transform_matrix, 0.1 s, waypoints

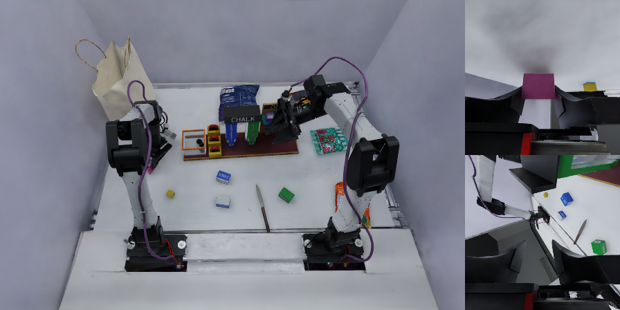R 303 -90 249, -9 88 -46, 1 -46 -89, 59. L 318 381 36, -26 18 -95, -48 -88 -4, 57. Camera -171 40 954, 49 0 -87, -1 -100 0
right matrix: 0.996 0.011 -0.092 0.303 0.087 -0.463 0.882 -0.090 -0.032 -0.886 -0.462 0.249; gripper: 0.059
left matrix: 0.837 -0.482 -0.259 0.318 -0.447 -0.875 0.184 0.381 -0.315 -0.039 -0.948 0.036; gripper: 0.057

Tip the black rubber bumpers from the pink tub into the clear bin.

right matrix: 0.996 0.008 -0.094 0.303 0.087 -0.466 0.881 -0.090 -0.037 -0.885 -0.464 0.249
left matrix: 0.803 -0.497 -0.329 0.305 -0.452 -0.867 0.207 0.380 -0.388 -0.017 -0.921 0.034; gripper: 0.043
